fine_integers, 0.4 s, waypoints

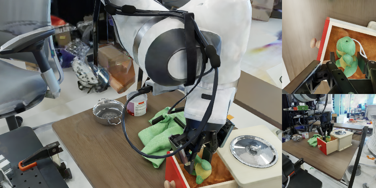R 564 -136 104, -1 1 -100, 100 -9 -1, 44. Camera 235 -422 546, 46 70 -54, 84 -55 0
56352,-13574,10411,-23077,-21138,15,4354

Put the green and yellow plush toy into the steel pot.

56832,-13635,9281,-23119,-21199,1,4393
